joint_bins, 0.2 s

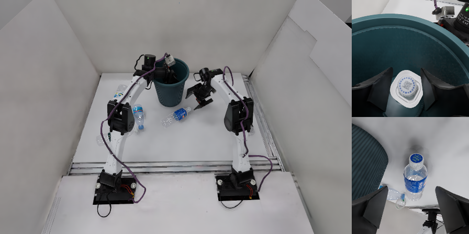R joints 15 133 123 -70 -14 72, 446 -106 104, 11 28 -95, -81 -54 -25, 82. L joints -19 142 136 -21 53 21, 557 -14 201, 26 -93 -28, -96 -27 1, 51. Camera -109 10 854, 52 -2 -86, -2 -100 1

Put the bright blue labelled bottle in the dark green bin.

129 133 115 146 128 129 187 128 128 128 128 128 128 142
